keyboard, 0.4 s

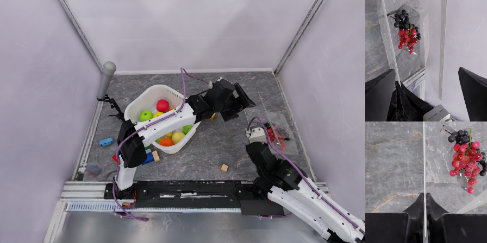R 308 730 281, 16 55 82, 92 -38 8, 2. L 234 598 397, 74 50 44, 55 -84 3, 83. Camera 853, -3 87 50, 100 3 0

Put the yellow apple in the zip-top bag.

R> x2 L> a41 f5 w11 i8 e14 j7
